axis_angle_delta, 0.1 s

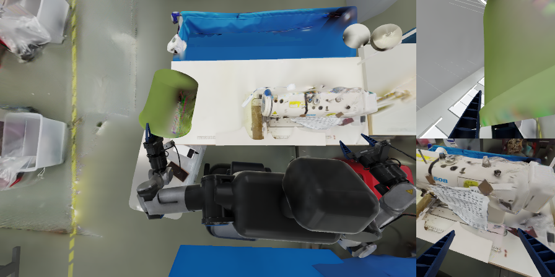R 244 -421 237, 75 29 -59, 37 -93 1, 101. L 251 562 270, 90 15 41, 44 -28 -85, 12. Camera 156 220 1113, 6 5 -100, 7 -100 -5

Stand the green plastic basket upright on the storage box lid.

left position: -3.9 1.1 3.3; rotation: 0.98 0.19 0.00 13.3; gripper: 0.0
